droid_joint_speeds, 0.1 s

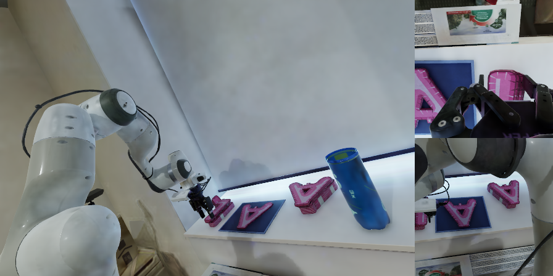R joints 28 29 9 -116 -8 145 36, 483 358 63, 0 0 -100, -7 100 0, 67. Camera 39 -464 421, 63 78 -2, 69 -57 -45

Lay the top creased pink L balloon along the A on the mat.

[0.04, 0.02, -0.04, 0.00, -0.04, 0.02, 0.10, 0.70]
